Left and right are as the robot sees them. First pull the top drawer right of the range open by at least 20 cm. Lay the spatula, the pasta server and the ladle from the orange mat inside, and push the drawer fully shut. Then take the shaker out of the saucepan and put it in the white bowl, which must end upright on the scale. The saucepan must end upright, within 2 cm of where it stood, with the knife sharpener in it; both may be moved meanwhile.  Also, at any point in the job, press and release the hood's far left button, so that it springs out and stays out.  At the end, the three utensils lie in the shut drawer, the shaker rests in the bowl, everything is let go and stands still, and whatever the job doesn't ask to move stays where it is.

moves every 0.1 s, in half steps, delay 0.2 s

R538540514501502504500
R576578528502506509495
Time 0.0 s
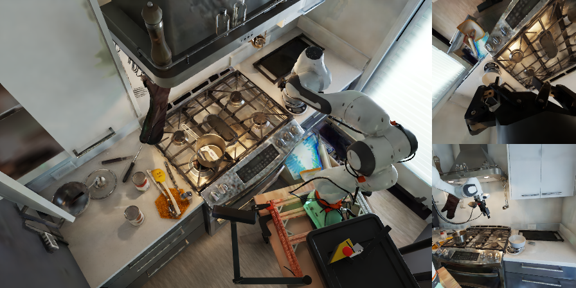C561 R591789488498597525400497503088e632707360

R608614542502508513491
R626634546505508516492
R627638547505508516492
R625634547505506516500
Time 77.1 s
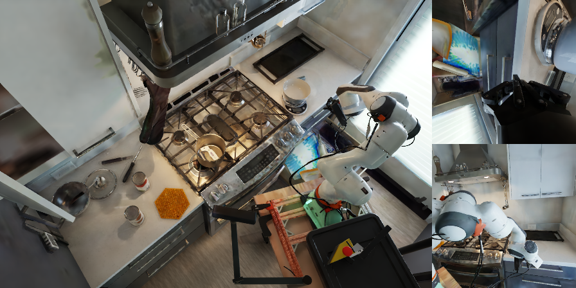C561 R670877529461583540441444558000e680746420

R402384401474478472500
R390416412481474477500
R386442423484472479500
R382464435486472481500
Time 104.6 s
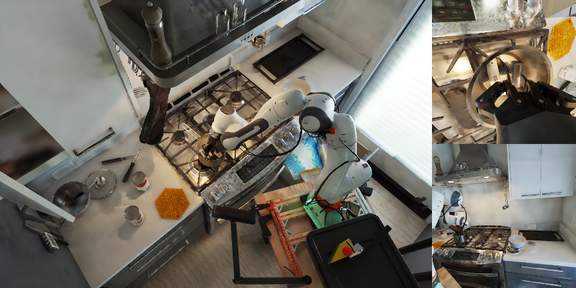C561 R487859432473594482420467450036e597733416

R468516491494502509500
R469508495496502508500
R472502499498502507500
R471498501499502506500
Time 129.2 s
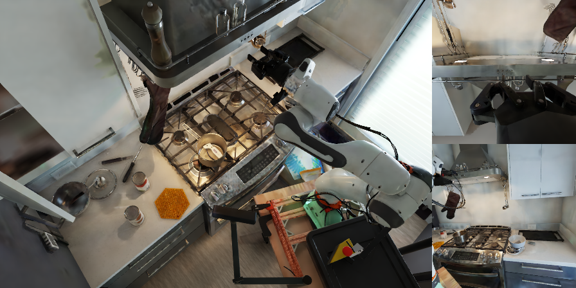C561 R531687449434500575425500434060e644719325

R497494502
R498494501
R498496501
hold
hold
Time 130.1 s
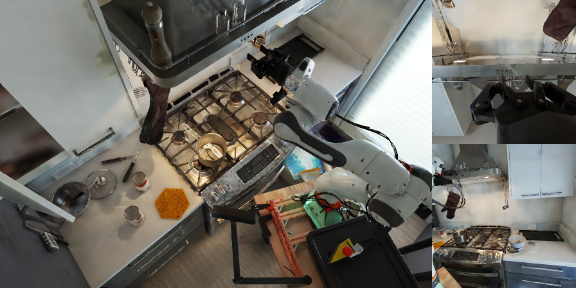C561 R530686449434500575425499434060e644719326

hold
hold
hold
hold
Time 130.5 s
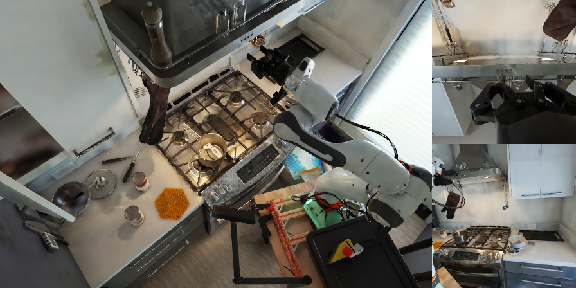C561 R530686449434500575425499434060e644719326

hold
hold
hold
hold
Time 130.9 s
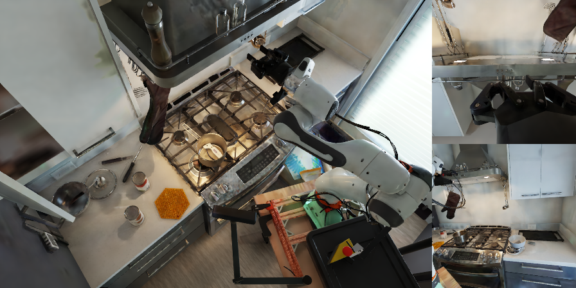C561 R530686449434500575425499434060e644719326

done
